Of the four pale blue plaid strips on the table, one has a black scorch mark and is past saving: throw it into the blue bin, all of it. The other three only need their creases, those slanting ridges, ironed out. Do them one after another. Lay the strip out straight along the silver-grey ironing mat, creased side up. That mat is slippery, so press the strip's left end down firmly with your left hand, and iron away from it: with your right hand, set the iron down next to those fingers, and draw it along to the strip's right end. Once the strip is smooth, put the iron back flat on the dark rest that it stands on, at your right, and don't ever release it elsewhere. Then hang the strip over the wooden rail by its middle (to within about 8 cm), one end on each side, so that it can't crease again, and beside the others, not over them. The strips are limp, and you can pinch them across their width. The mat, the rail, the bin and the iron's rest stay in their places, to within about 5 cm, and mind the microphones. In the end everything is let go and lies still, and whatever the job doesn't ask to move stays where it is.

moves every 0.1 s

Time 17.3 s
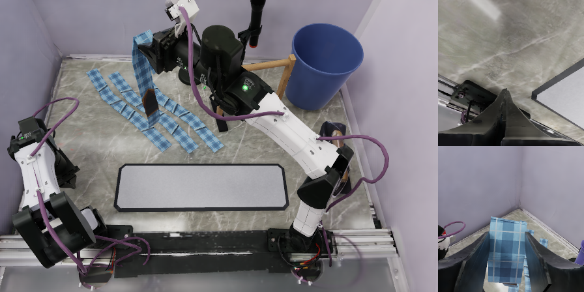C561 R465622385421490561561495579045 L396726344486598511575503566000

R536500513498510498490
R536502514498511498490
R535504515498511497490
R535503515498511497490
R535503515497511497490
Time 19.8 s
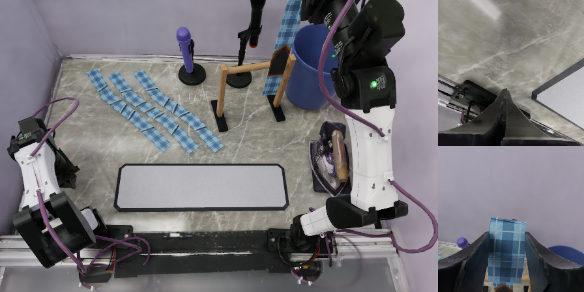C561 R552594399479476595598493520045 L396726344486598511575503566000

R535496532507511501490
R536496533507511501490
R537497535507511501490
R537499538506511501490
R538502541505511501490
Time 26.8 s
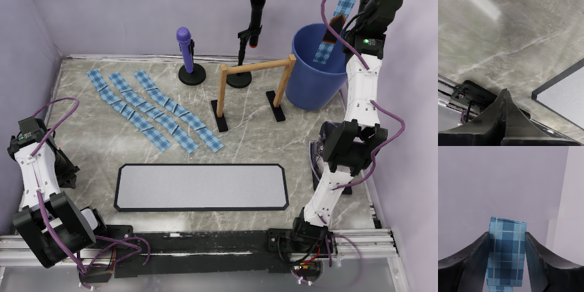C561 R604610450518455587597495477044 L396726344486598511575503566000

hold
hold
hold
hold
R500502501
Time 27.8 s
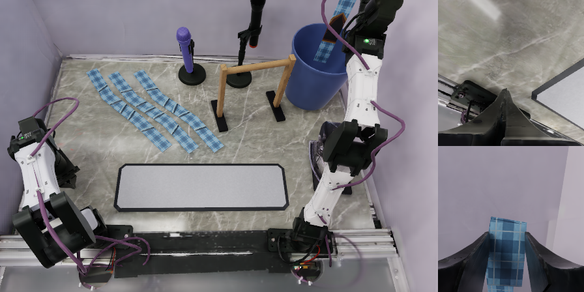C561 R604610450518455587597495477044 L396726344486598511575503566000

R500502501
R500502501
R500502501
R500502501
hold
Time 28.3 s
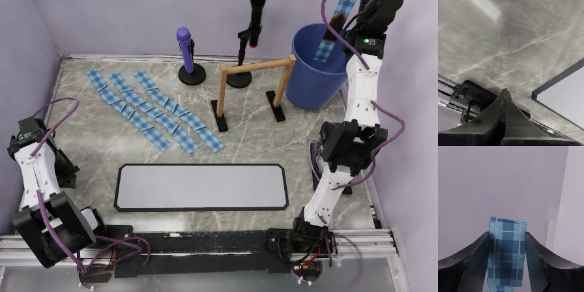C561 R604610450518455587597495477044 L396726344486598511575503566000

R500502501500500500522
R500502501500500500522
R500502501500500500520
hold
R500502501
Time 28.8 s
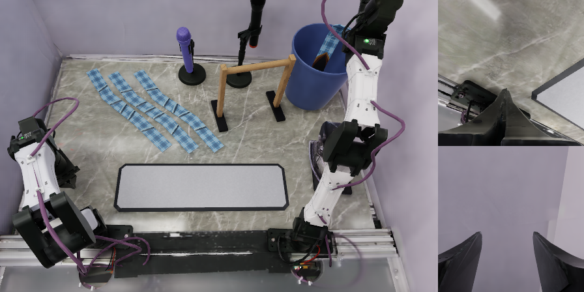C561 R604610450518455587597495477065 L396726344486598511575503566000

hold
hold
R500502501
R500502501
R496506499498499500500
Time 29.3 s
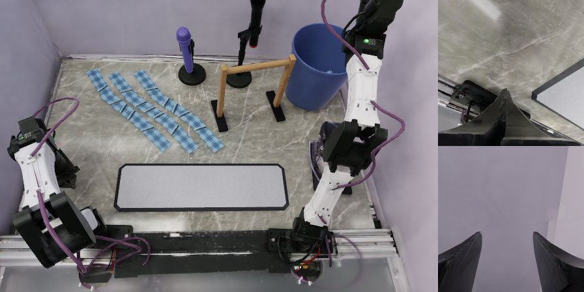C561 R604610450518454587597495477065 L396726344486598511575503566000

R492509496497498500500
R483515489495497499500
R474512479495495498500
R465503469497494497500
R459494464499493495500
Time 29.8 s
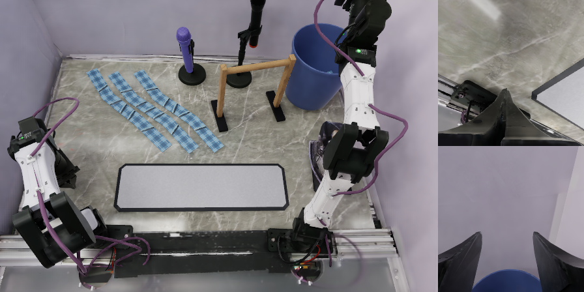C561 R599624448516467593598494481065 L396726344486598511575503566000

R459494465499493494500
R461501469498493494500
R463509473496493495500
R463515476495493495500
R463517476494493495500
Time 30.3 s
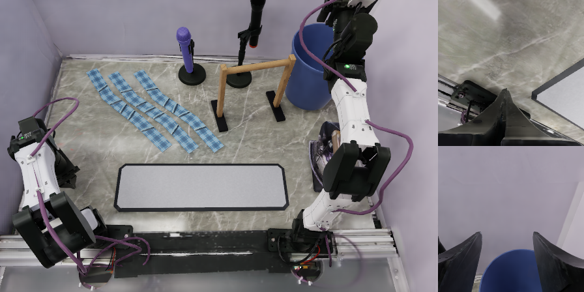C561 R585630439507473596599490490065 L396726344486598511575503566000

R463516475494493495500
R464515474494493495500
R465517474493493495500
R465520475492494495500
R466524477491494495500
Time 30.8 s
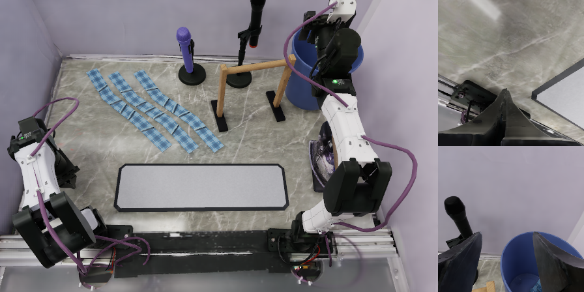C561 R571637430497480598599485500065 L396726344486598511575503566000

R466526477490494495500
R468527477490495495500
R470527477490496495500
R470526477490496496500
R471526477490496496500
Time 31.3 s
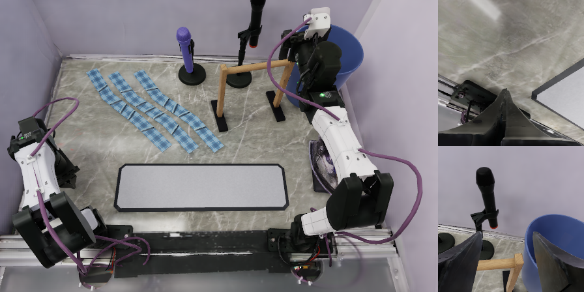C561 R556648423487491599598482512065 L396726344486598511575503566000

R472527477490497496500
R472529477490497495500
R472529477490497495500
R472528477490497495500
R473528477490497495500
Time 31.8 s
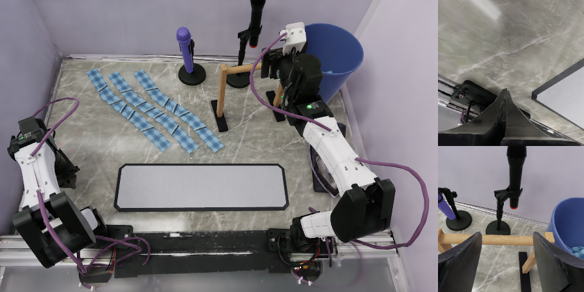C561 R543658415479503598596481521065 L396726344486598511575503566000

R473528477491497495500
R474529477491497495500
R474529478491497495500
R474528479490497496500
R474528480490497496500
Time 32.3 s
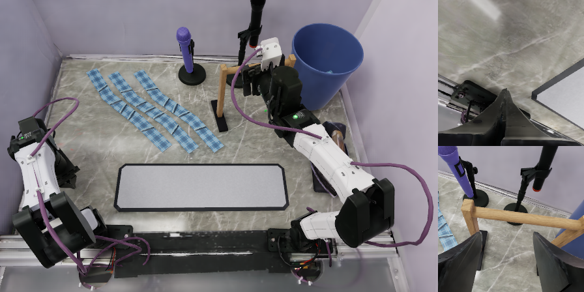C561 R530669407472514595593479531065 L396726344486598511575503566000

R474529480490497496500
R473532482490497497500
R472535484489497497500
R471538487489497497500
R471541489488497496500
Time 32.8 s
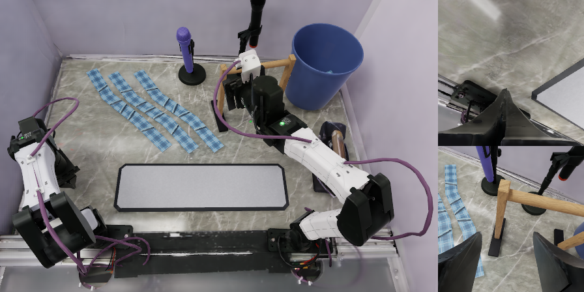C561 R518677401465523591589479540065 L396726344486598511575503566000

R470544491488497496500
R470544491488497496500
R470543492488497496500
R470542493488497496500
R470540494489497496500
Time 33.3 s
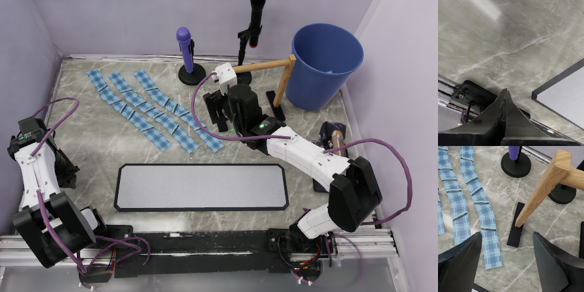C561 R505693398460537584585481549065 L396726344486598511575503566000

R469536495490497497500
R468531496491497498500
R466526497491497499500
R465522498492497500500
R463521498492496500500
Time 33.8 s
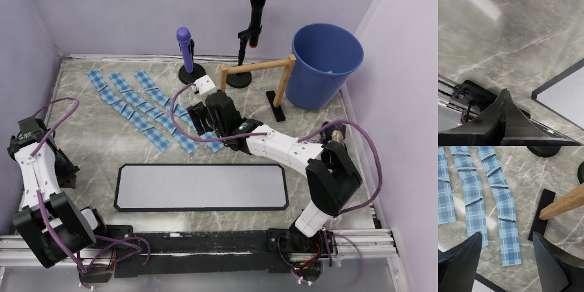C561 R494708395457549576581483556065 L396726344486598511575503566000

R463524497492496500500
R462525496491495499500
R461526495491495499500
R461526494490494499500
R461526494490494500500
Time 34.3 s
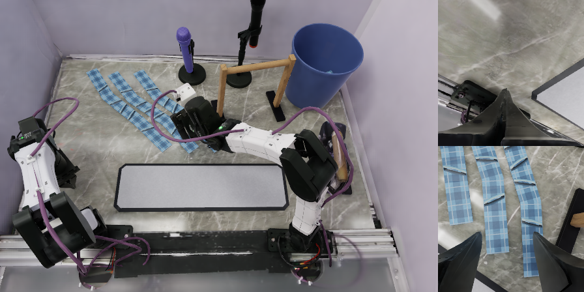C561 R482720394455558568577486563065 L396726344486598511575503566000

R461527493490494500500
R461528493490494499500
R463527492490494499500
R471519493492495500500
R476516494493496500500
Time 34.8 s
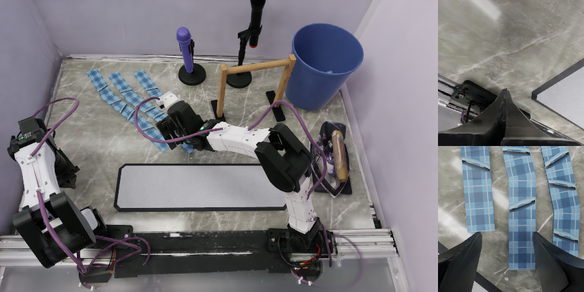C561 R470732392452565559572491569065 L396726344486598511575503566000

R478513495493497500500
R477511496494497500500
R478511495494497500500
R484509494495497499500
R486507495496498499500
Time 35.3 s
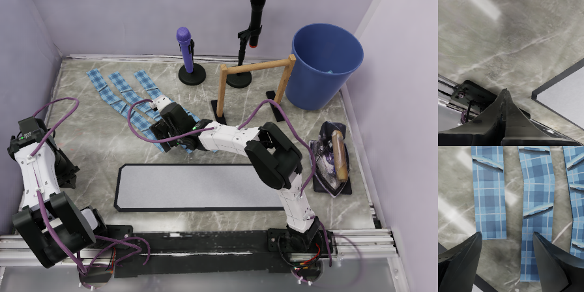C561 R465737391451568554570494571065 L396726344486598511575503566000

R487505496496498500500
R487505497496498500500
R487506496496498500500
R487507496496498500500
R487506496496499499500
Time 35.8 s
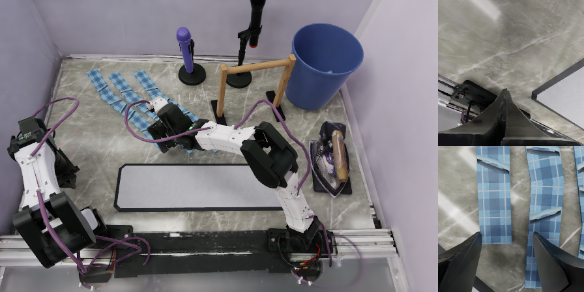C561 R463739391450569552569496572065 L396726344486598511575503566000

R489504496497499500500
R491501497
R493500497
R494500497
R494499497
R494500498
R494499498
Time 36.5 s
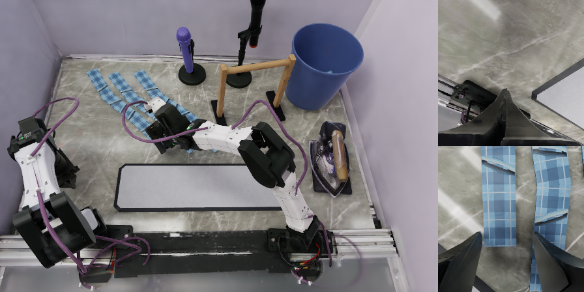C561 R461740391450570551569497573065 L396726344486598511575503566000

R496500499
R499501498
hold
hold
hold
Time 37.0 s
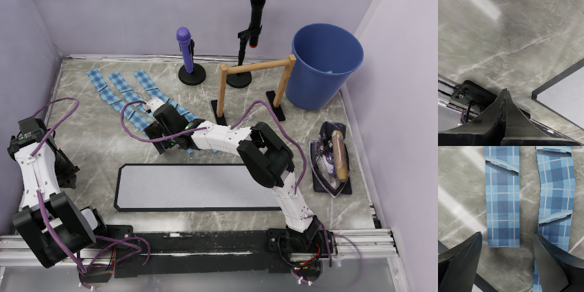C561 R460740390450571550568498573065 L396726344486598511575503566000

hold
R499504498
R498508496500501500500
R498509496
R499511497
R500511500
R502511502
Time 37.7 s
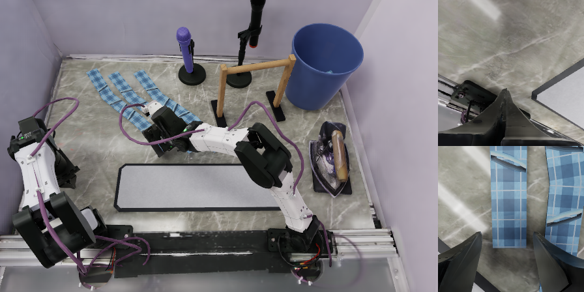C561 R459742388450572548568498573065 L396726344486598511575503566000

R502512502
R503514501
R504514500
R505513499
R505510499
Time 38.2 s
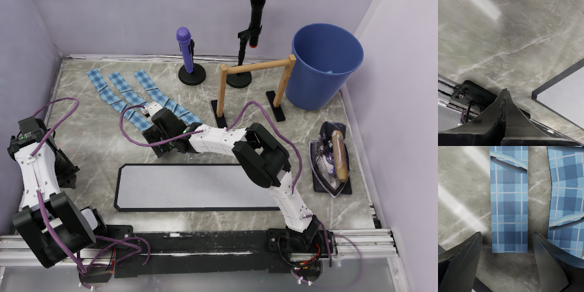C561 R458744389449571549568499573065 L396726344486598511575503566000

R505508500
R505508500
R505507500
R505505500
R505505499
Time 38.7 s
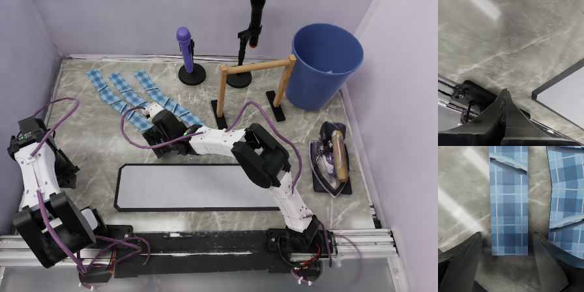C561 R458744389448569551569498573065 L396726344486598511575503566000

R506505499499501497500
R506505498498501497500
R506505498498501497462
R505505498498501497462
R505505497498501498472
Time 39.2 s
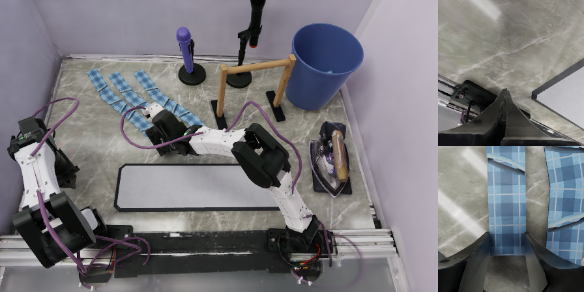C561 R458745389449569551569498572043 L396726344486598511575503566000

R504505497498500498485
R504505497498500498485
R504505497498500498485
R504505497
R504505497
R504504497
R504504497
R503504497
R503504498
R502504497
R502503498
R502494497499498500490
R502484497500497502490
R499461492502493506490
R495439487504489511490
R486419481507485516490
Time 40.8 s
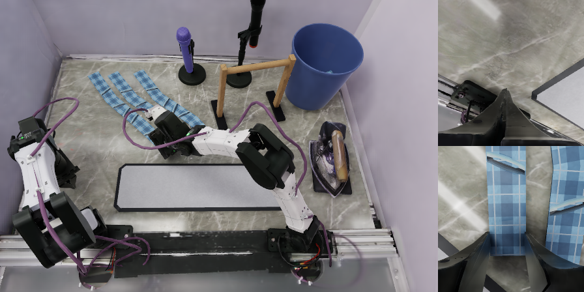C561 R462744384450573546567500574043 L396726344486598511575503566000

R478421491509487517490
R473427501512490518490
R470421499513489520490
R473433500513490517490
R468415491514487521490
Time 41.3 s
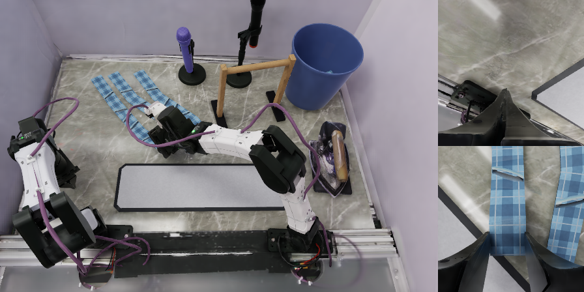C561 R461733380442570542562504579043 L396726344486598511575503566000

R470419495515489520490
R473428498514491519490
R472420493514489521490
R475431497513491518490
R470413488515487522490
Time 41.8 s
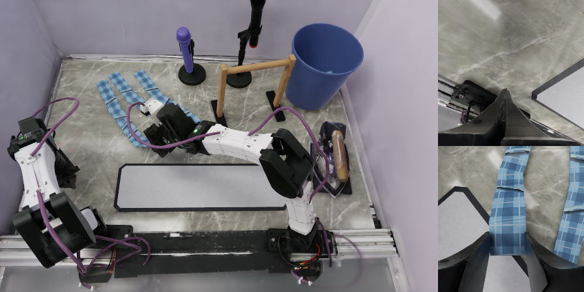C561 R457723376434564539556507583043 L396726344486598511575503566000

R471418492515489521490
R474425496514491520490
R472413492515489522490
R475421496514491521490
R476424498514492520490
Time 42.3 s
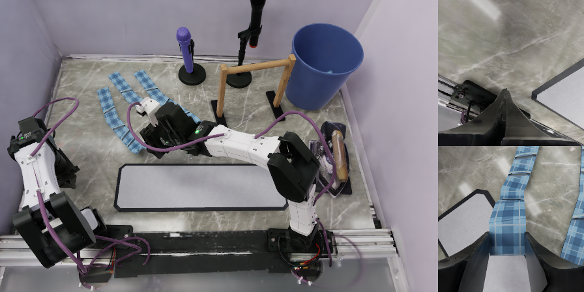C561 R454715371428560535550509586043 L396726344486598511575503566000

R477428501514493519490
R473412494515490522490
R474415496515491522490
R474416497515492522490
R477419501515493521490
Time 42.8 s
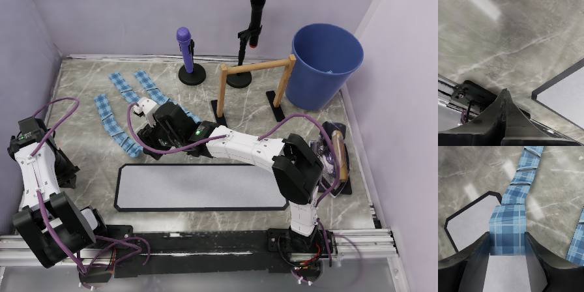C561 R453711367425557532545510589043 L396726344486598511575503566000

R479425505515495520490
R479428507515495519490
R479429507514495519490
R475411496515492523490
R478424495513493521490
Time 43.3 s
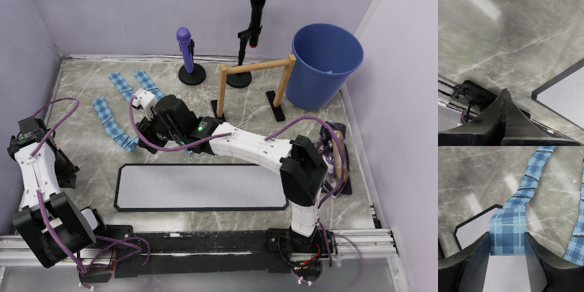C561 R449697367418547533541507591043 L396726344486598511575503566000

R477426484511491520490
R477432478509489519490
R475432474508487518490
R475426471508486519490
R476419469509486520490
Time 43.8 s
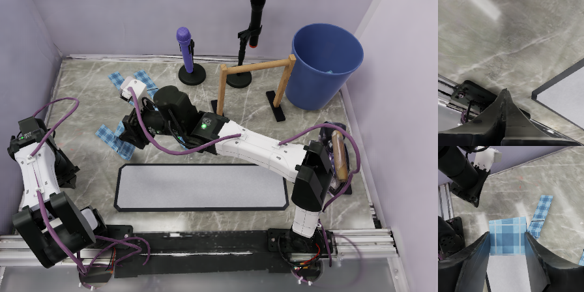C561 R442673358407528524526505596043 L396726344486598511575503566000

R478418468508486520490
R479421467508486519490
R479425467507486518490
R480433469507486517490
R478444471506485515490
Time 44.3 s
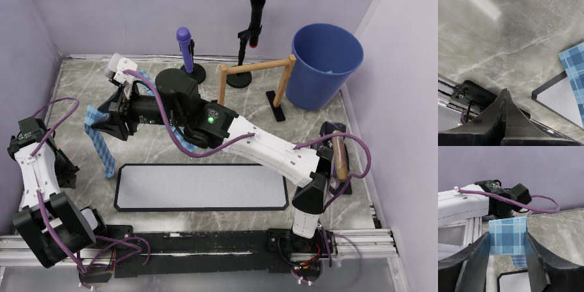C561 R437637344400501508508499600043 L396726344486598511575503566000

R489480481504489508490
R499513490502492500490
R511540500500496494490
R521542504500498494490
R528532506501500496490
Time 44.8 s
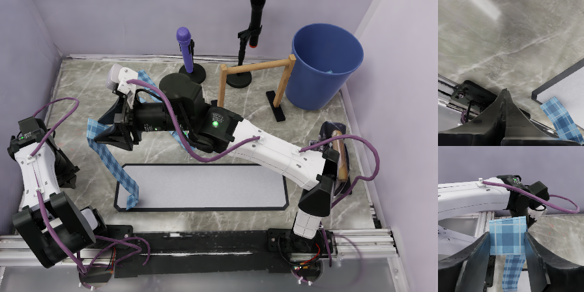C561 R440642337400505497497499600043 L396726344486598511575503566000

R531525511503501498490
R529525512503501499490
R527531511503500498490
R526536511502500496490
R525538511502500496490
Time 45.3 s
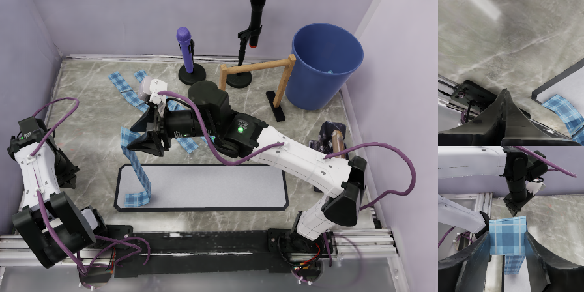C561 R455652338401512498498499600043 L396726344486598511575503566000

R526537511502500496490
R527538511502500495490
R527538510502500495490
R528540510502500494490
R528544509501500493490
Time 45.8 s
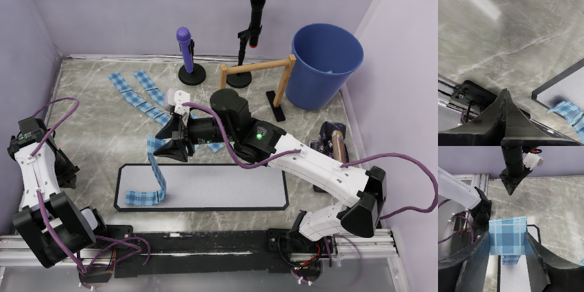C561 R467662340402519498498497600043 L396726344486598511575503566000

R529546509501500492490
R529547509500500492490
R529549509500499491490
R530549509500499491490
R530549508499499491490
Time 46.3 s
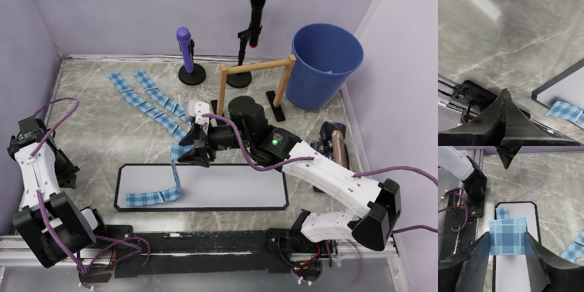C561 R480674342404527499498496600043 L396726344486598511575503566000

R531550507499499491490
R531549506499499491490
R531550505499498490490
R532551505498498490490
R532552505498498490490
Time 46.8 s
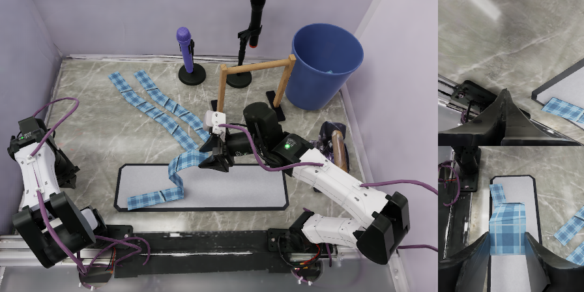C561 R493686344407536500499495600044 L396726344486598511575503566000

R533552504498498490490
R533552503498498490490
R533551502498498490490
R534551502497498490490
R534551501497497491490
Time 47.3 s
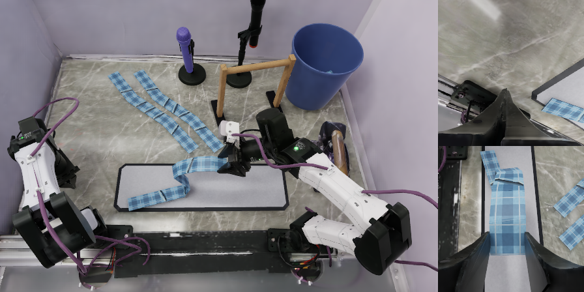C561 R506699346411545502499495600044 L396726344486598511575503566000

R535551500497497491490
R535551499496497491490
R534550497496496491490
R534549497496496492490
R534551496495496492490
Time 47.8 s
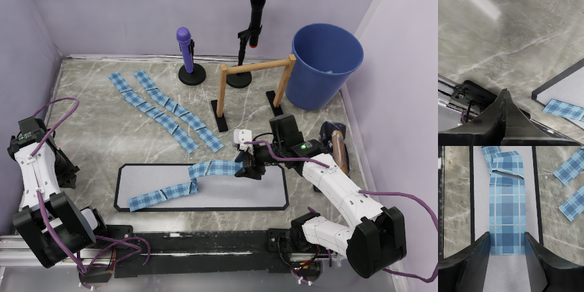C561 R519712348416554504500493600043 L396726344486598511575503566000

R535553495494496491490
R535553493494496492490
R534552492494496492490
R534551492494496493490
R532549491494496493490
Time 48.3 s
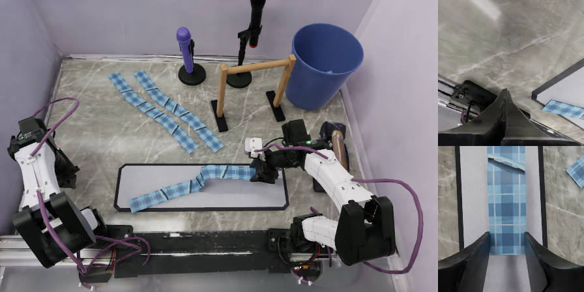C561 R532725350422562503498493600043 L396726344486598511575503566000

R524540491494497495490
R522537489494497495490
R520534489494498495490
R520534489493499495490
R519533488492499495490
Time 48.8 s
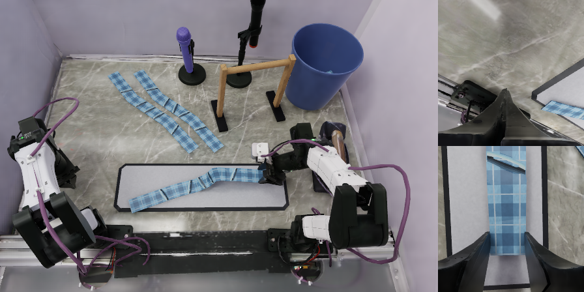C561 R540732351425566503496491600043 L396726344486598511575503566000

R513528487492499496490
R512526486492499497490
R510525485492500497490
R511525485491501497490
R510526484491501497490
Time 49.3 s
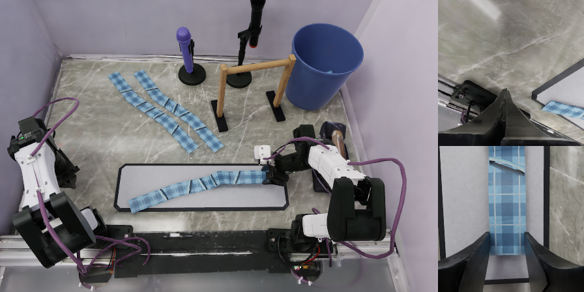C561 R543736352427568503495490599043 L396726344486598511575503566000

R510525485491501497490
R510525485491501498490
R508522486491501498490
R506520486491500499490
R504518485491500499490
